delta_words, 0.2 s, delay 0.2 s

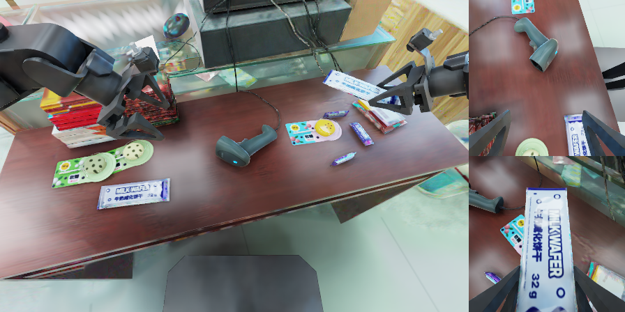R 327 339 362, -59 70 41, 56 -1 83, 55. L -143 310 265, 60 80 2, 4 0 -100, 78. Base. Camera 483, 0 86 51, 100 0 0

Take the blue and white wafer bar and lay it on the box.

R right 99 down 44 away 30 cw 22 tipright 1 close 3 L left 106 down 32 near 18 ccw 2 tipright 1 open 7 B500500500
